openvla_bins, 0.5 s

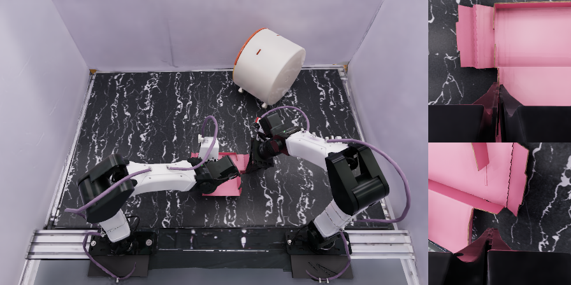R 121 90 1012, -48 31 82, 88 19 44, 0. L -33 106 994, -6 -24 97, 100 4 8, 2. Camera 966, -1 -51 -86

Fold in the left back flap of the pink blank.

120 141 131 140 142 124 0 128 128 128 129 129 128 0
